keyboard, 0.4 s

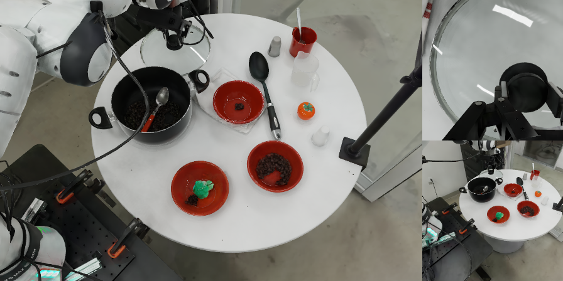R -128 849 821, 1 100 -1, -94 1 35, 45. Camera 950, 0 89 46, 100 0 0

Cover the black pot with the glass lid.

> a7 r63 s29 e1 x41
